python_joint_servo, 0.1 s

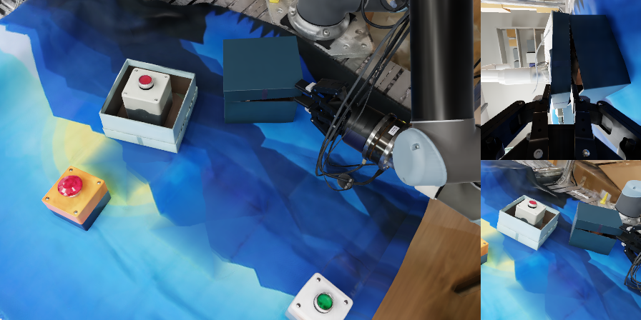R joints 43 -59 95 -47 -129 -97, 289 122 114, -12 -98 -18, 2 18 -98, 30. Camera 791 313 743, -43 -27 -86, -60 80 5
arm.servo_j([0.744, -1.023, 1.655, -0.828, -2.252, -1.689])
arm.gripper.move(0.030)

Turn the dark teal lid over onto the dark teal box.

arm.servo_j([0.747, -1.007, 1.647, -0.832, -2.249, -1.688])
arm.gripper.move(0.000)
